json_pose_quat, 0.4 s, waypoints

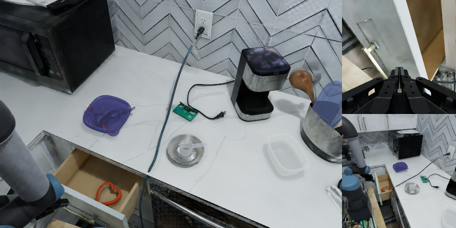R 124 299 -61, 61 -35 -71, 62 -35 70, 1. Camera -82 -212 838, 61 29 -74, 42 -91 0
{"arm": {"position": [0.124, 0.299, -0.061], "rotation": [0.329, 0.800, 0.464, 0.191], "gripper": 0.001}}

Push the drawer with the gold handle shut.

{"arm": {"position": [0.133, 0.298, -0.069], "rotation": [0.331, 0.800, 0.463, 0.189], "gripper": 0.000}}
